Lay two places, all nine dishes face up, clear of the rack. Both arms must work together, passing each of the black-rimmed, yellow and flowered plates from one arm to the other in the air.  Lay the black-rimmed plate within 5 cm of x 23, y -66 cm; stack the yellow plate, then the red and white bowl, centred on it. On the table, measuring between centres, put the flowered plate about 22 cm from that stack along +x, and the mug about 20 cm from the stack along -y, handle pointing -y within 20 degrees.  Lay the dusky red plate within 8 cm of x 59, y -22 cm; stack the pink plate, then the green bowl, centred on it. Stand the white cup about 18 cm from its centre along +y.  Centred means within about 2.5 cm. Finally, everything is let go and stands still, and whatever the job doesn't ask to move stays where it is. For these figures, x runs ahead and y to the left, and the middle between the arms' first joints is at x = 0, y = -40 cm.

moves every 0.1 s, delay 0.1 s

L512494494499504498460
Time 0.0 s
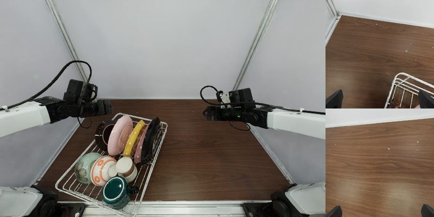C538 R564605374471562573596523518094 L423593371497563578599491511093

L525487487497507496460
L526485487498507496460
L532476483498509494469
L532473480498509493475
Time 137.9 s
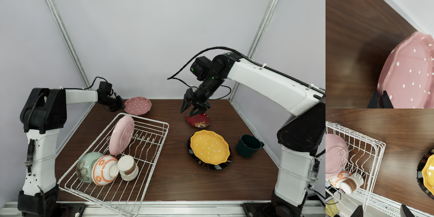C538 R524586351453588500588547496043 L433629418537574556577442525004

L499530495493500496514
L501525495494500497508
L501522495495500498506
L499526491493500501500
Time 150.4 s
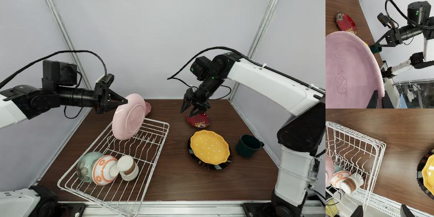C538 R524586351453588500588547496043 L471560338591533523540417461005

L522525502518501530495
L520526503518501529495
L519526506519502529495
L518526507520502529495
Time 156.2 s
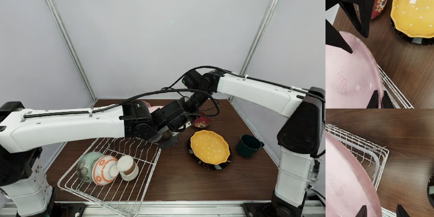C538 R517600353451587500587549496025 L508597333528577558542544421005

R497495496
R497494497
R498495497
R498495497
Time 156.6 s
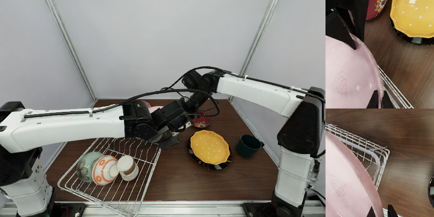C538 R516600353450587500587550496014 L508597333528577558542544421005

R499495498500500501486
R499497499500500501486
R498498499499500501493
R498498499500499501493
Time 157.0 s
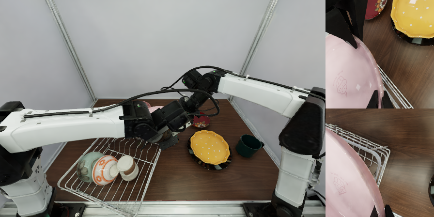C538 R516599352450587501587550496007 L508597333528577558543544421005

R499498499500499501493
R499498499
R499498499
R499498499
R499498499
R499498499
R499498499
R499499499
R499499499
R499499499
R499499499
R499499499
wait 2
L500500501500501500527
L500500501500501500527
L500500500500500500523
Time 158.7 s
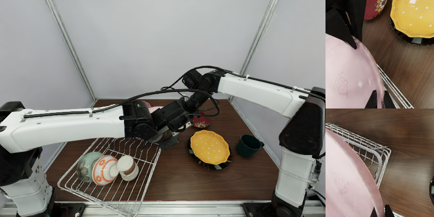C538 R515599351448586500586552497007 L508597333529576558541545421030

R502501502 L498501500
R503502504 L498501500
R503503504501502498494 L498501500
R503503504501502498494 L495493495
R503503504 L492485490
R503503504 L486473488498497499500
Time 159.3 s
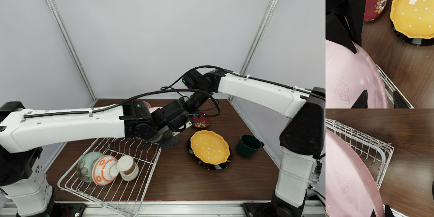C538 R515598351448585500585552497007 L508596333528576558541545421031

R502502503 L481462487497496497500
R502502502 L474454496495492495500
R501501501 L468453505493490494500
L469463508492490495500
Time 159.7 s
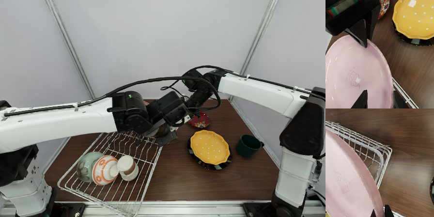C538 R516599352449586501586551497007 L506587331530576558545542421031

R494502505500503502494 L465473514490488496513
R489503508501505504494 L463479515489488497513
R483504511502506506494 L463478516488488496508
R485503510502505505494 L471484510490491497500
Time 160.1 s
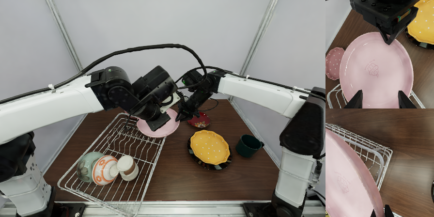C538 R515600353448585503585552494007 L496575339528578557558533426043

R481501510503505506494 L470487510490490496500
R478500512503506507494 L469492511488490496500
R476503513503507508494 L465489516487488495500
R474503514503508509494 L461487522488486493500
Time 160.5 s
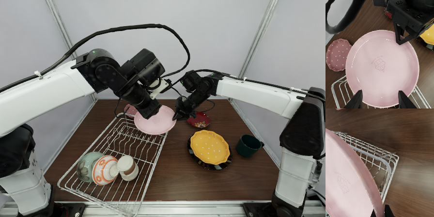C538 R511600355444583507582556492007 L489570343526580554566526430043

R473503516504508510494 L462493523487486494500
R472502516504508511494 L465503520486487495500
R471500517504508511494 L467506520485488495500
R471499516504508512494 L468509522485488495500
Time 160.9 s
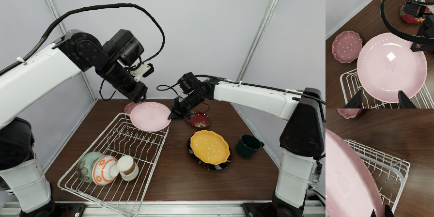C538 R505601358439578513577562487007 L477563353525581553578515440043

R471498516503508512494 L468512523485488495500
R477501512502506509494 L479514514487492497500
R478500512502506509494 L479515513488492496500
R478501512502505510494 L478513513488492495500
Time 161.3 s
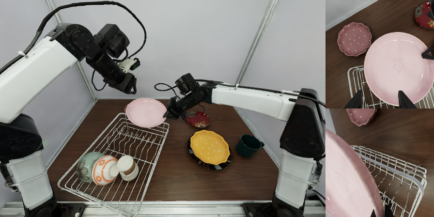C538 R499599361433571519570570483007 L465563363522584550587506451043

R478503511502505510494 L476512517489491494500
R479503510502505509494 L476511518490491495500
R480501510502504508494 L481513513490493495500
R480500509502504508494 L488513508491495496500
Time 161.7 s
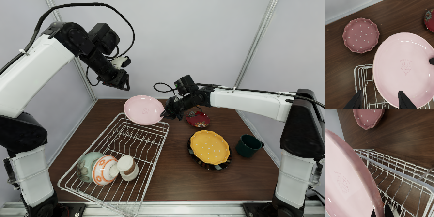C538 R495599362429567523564575481007 L456563370522585548592499460043

R482502509502503507494 L491512505491496496500
R484505508501503506494 L493511504492497497500
R486506507501503505494 L493510504493497497500
R487506507501502504494 L494511503493497498500
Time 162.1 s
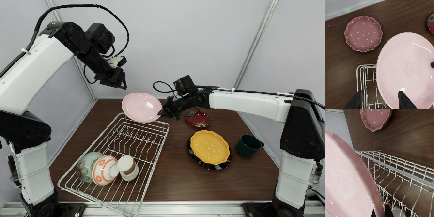C538 R493598363426563525559578480007 L454564372523586546593495464043

R487507507501502504494 L495511502493498497500
R487506507501502504494 L495511502493498497500
R487507506501502504494 L494512503493497498500
R488509506501501503494 L497511501494498498500
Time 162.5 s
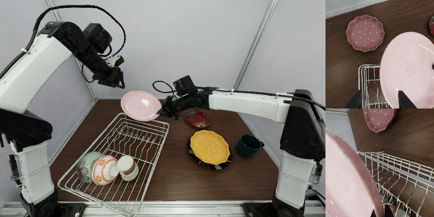C538 R491597364425560527556580479007 L451564373523586546594493466043

R490509505 L500511500494499499500
R491509505 L502511498495500499500
R491510505 L502510498495500499500
R492510505 L502511498495500499500
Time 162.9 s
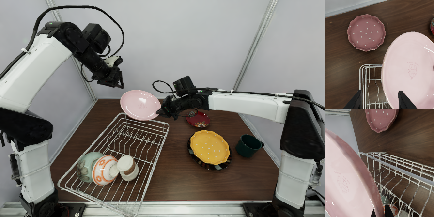C538 R491597364424559528555581478007 L450564374523586545594492467043

R493510504 L502510498495500499500
R495509503 L502510499495500499500
R497505502 L501508499496500500500
L500507499497500500500
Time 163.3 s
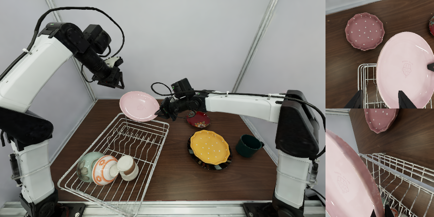C538 R489600365424559528555581479007 L451565373524587544594490467043

R500497500 L500504499
R500498500
L499498499
L499497499
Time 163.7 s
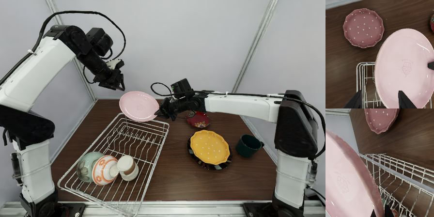C538 R488600365424558528554581479007 L451567373524588541594489468043

L499498500
L499496500
L500496500
L500496500
L500496500
L500496500
L495505500500500494500
L490513501499501489500
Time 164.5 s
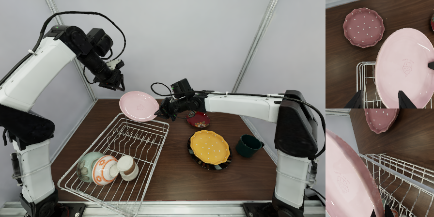C538 R488600365424558528554581479007 L451568373524588540594489468043

L492515503499501489500
L501505509504502491500
L515504516507504493500
L520512514505504496500
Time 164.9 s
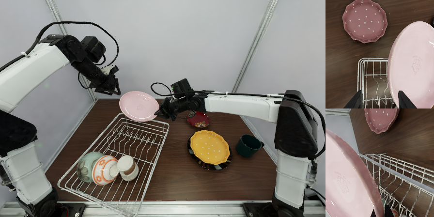C538 R488600365424558528554581479006 L445573373528588538594481472043

L517514511503504498500
L516510510504503498500
L514508509503503498500
L512510508502502499500
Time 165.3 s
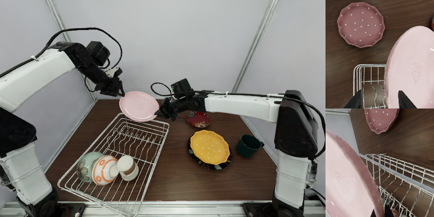C538 R488600365424558528554581479006 L448578376530587539594480471043

L511508507502502499500
L512510506501502499500
L511512506
L511513506
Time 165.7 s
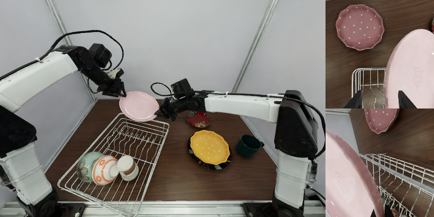C538 R488600365424558528554581479006 L449579378531586540593480470043

L511512505
L510511504500502500470
R500498500 L509509503500502500470
L508508503500502500480
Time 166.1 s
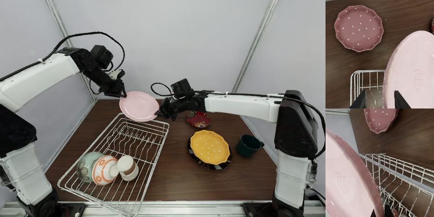C538 R489600365424559528555581479006 L450580378532586540593480469024

R500498500 L507508502
R500498500 L506508502
R500498500 L505508502
R500498500 L504506502499501500486
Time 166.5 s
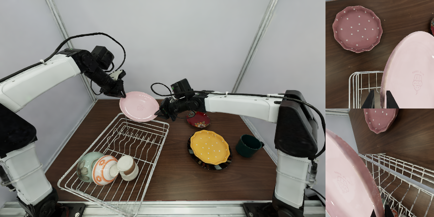C538 R489600365424559528555581479006 L451581379532586540593480468014

R500498500 L502505502499500500486
L501504502499500500494
R499497500
R499496501
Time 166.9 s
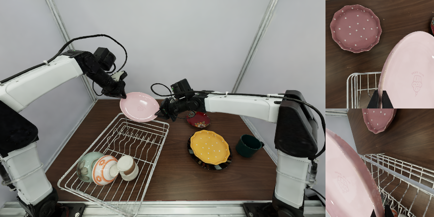C538 R489600365425560528555580477006 L452583379532586540593480468004

R499496501
R499496501
R499496501
R499496501
R499496501
R499496501
R499496501
R499496501
R499496501
R499496501
R499496500
R499496500
R498496500
R499496500
R498496500501499501527
R499496500501500501527
R499497500501500501523
R504505499499501497500 L499496499
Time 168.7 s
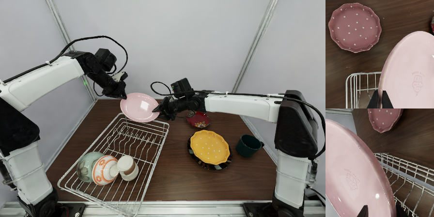C538 R488598365422557528553582480032 L453584379533586539592479468004

R504505499498501497500 L499495499
R504505499498502497500 L499495499
R504505499498502497500 L499495499
R511500496498501497500 L499495499
R518494493499501497500 L499495499
R522490483503498495500 L499495499
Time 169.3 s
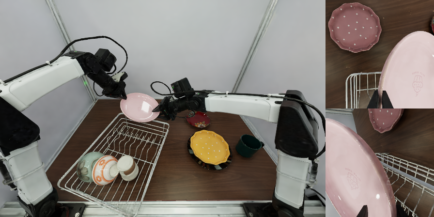C538 R488597365423557528554582480032 L453584379534586538592478468004

R522488473506495494500 L498496500
R511497465511491491500 L497496500
R501509463514488488500 L497496500
R490526459516486484540 L498499510501496499496
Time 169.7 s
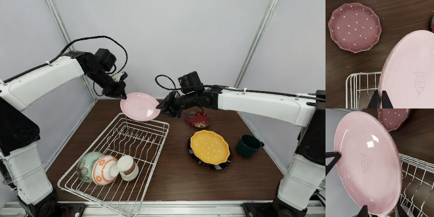C538 R493587359421553530554584492032 L452584379533586539593479468004

R486540459516486481540 L499502520500493496496
R488544463517487480540 L498507531499490493497
R491538466518488481517 L497516541497487492497
R493533468520488482511 L495528548495485491497
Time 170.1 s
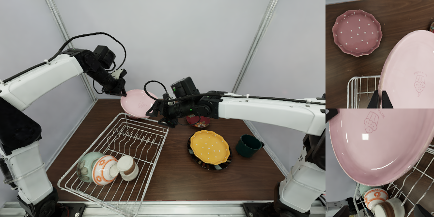C538 R486590345422557526561577516081 L452581383533584542593478472004

R494531469520488483500 L495532550494484489497
R498529479515492486500 L499524537496488490497
R498530480515492487500 L498523535498488490497
R497531480516492487500 L496524535499487490497
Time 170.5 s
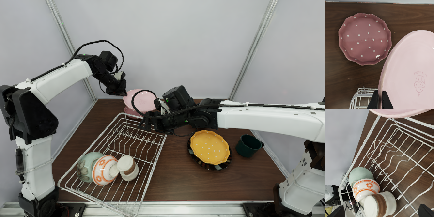C538 R482592335424559526565566538087 L449589395531585543595473486004

R499529483513493488500 L498521530500489491497
R496529478515492487500 L494531533499488491497
R495529478517491487500 L491538533498486491497
R498529484514494488500 L493535527498489493497
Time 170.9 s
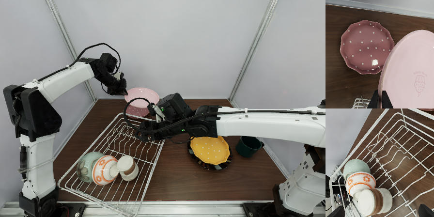C538 R480595329425560527564556552087 L447592402531582548594467495004

R497533480515492487500 L491543528497487493497
R497535480517491487500 L489547528498486493497
R499535485514494488500 L491540523499488494497
R497538480515492487500 L486545523499486494497
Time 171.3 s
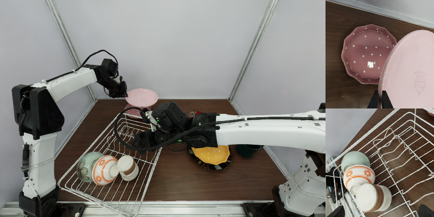C538 R477597320426560529560541568087 L444601408529581550592462507004

R497538480516492486500 L483545523500485494497
R498538486514494487500 L486539520501487495497
R498543484514494486500 L485539518501487495497
R499546486514494486500 L486536517501488496497
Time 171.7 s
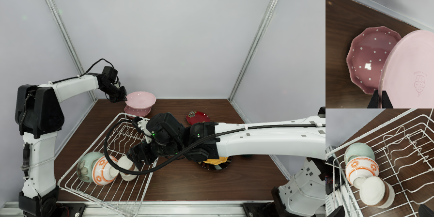C538 R474597314425559530554529579087 L440610412526581553590460517004

R500550486514495485500 L487536515501488496497
R501550489511496486500 L488531513501490496497
R501550491509497486500 L489530511500491497497
R502549494508498487500 L489528510500492497497
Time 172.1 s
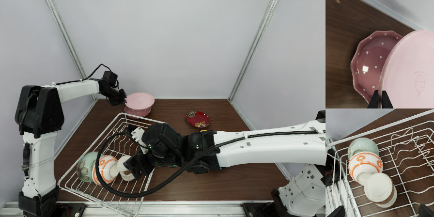C538 R473599309425558531550519585087 L438614414524579556587457523004

R503548495508499487500 L490527509500493497497
R503548494507499487500 L490528507500493497497
R504548494506499487500 L490528506499494498497
R504547495506499487500 L491527506499494498497
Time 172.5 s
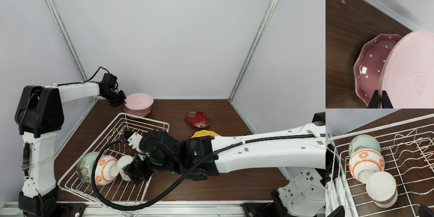C538 R471600307425558533547511588087 L436618415523578558585455527004

R504547494506499487500 L491525506499494498497
R505547496505500488500 L492525505499495498497
R506546498504501488500 L492524504499495498497
R507545501502502489500 L493522504499496499497
